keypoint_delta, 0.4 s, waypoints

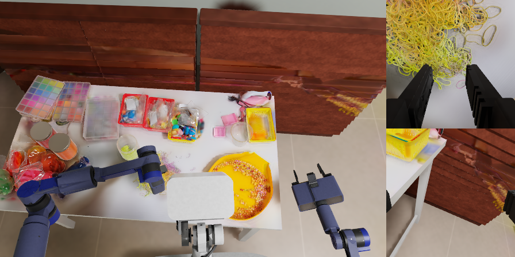R 422 1117 373, -4 38 92, 93 -31 17, 82. L -157 1137 347, -7 100 1, 42 3 -91, 24. Camera 1216, 0 90 44, 100 0 0

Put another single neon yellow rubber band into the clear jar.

R500500500500500500500500500 L570555386516500492514503501
